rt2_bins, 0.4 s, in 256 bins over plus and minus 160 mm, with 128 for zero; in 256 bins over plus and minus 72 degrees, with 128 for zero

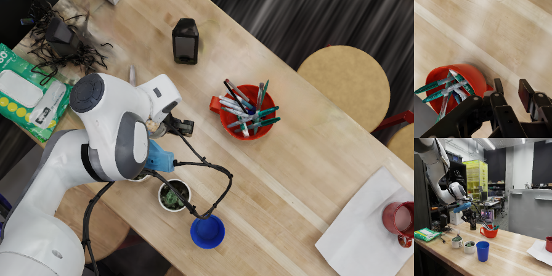R 565 81 150, 20 -36 -91, -43 81 -41, 26. Camera 498 -44 1159, 9 7 -99, 63 -78 0

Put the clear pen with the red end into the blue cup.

0 202 146 141 111 121 114 179
